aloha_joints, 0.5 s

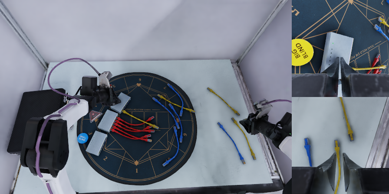R joints -34 96 47 -3 -42 -42, 354 -430 57, 76 30 -58, 37 -93 1, 12. L joints -6 119 74 -4 31 -11, 467 169 45, 52 -56 -64, -27 -82 51, 0. Camera 63 48 837, 47 -2 -88, 0 -100 2
[-0.102, 2.070, 1.284, -0.073, 0.533, -0.184, 0.00, -0.601, 1.670, 0.814, -0.060, -0.738, -0.725, 0.14]

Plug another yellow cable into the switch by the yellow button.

[-0.103, 2.094, 1.275, -0.147, 0.503, -0.177, 0.00, -0.611, 1.678, 0.765, -0.038, -0.764, -0.751, 0.14]
